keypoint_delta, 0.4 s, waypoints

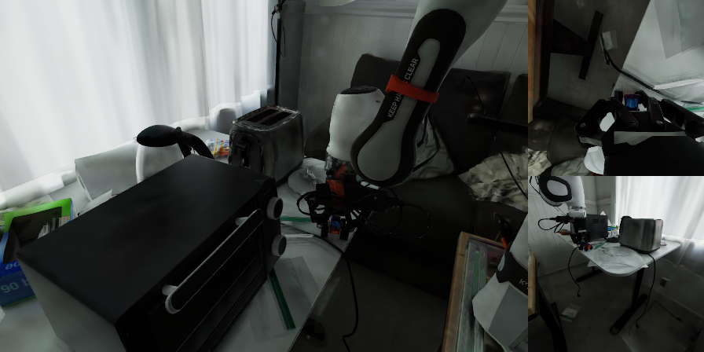R 176 492 575, 0 100 0, -99 0 17, 52. Camera 505, 1 50 86, 100 -2 0

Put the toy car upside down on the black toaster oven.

R501460500460500507539500494
